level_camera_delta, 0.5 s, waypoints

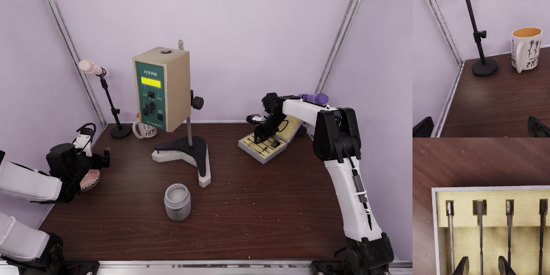R 246 581 690, -22 94 24, 78 2 63, 30. L -427 499 545, -11 22 97, 98 21 6, 94. Camera 641, 0 63 77, 100 0 0

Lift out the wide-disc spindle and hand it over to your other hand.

R492518510503500499499 L500500500
